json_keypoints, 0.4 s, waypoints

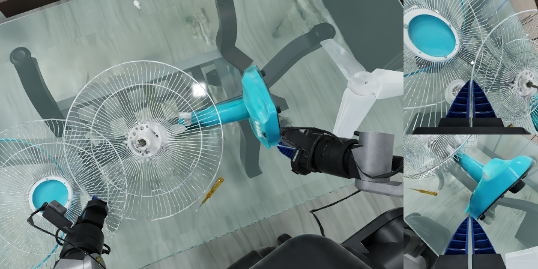R 260 -320 118, 55 20 -81, 47 -87 10, 5. L 436 184 69, 60 -27 -75, 28 -81 51, 5. Camera 187 -2 1084, 22 -15 -96, -57 -82 0
{"right": {"points": [194.0, -344.9, 215.0, 253.8, -309.3, 116.4, 265.9, -331.6, 119.0]}, "left": {"points": [363.8, 215.7, 159.5, 439.8, 173.5, 75.8, 432.8, 193.8, 62.9]}}

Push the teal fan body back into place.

{"right": {"points": [210.3, -344.7, 209.6, 271.7, -312.0, 111.3, 281.0, -329.6, 113.3]}, "left": {"points": [363.6, 215.5, 159.2, 438.9, 175.4, 74.3, 433.3, 191.6, 64.0]}}
